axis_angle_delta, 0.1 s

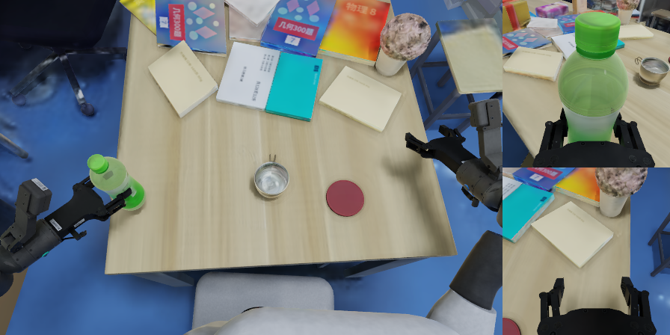R 471 -334 143, 81 20 -55, 26 -97 2, 72. L 331 319 160, 73 -62 -26, -65 -76 0, 51. Camera 105 41 831, 37 1 -93, 3 -100 0

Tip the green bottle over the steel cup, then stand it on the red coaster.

left position: 0.7 -2.1 2.6; rotation: 0.15 -0.65 -0.74 0.7; gripper: 1.1
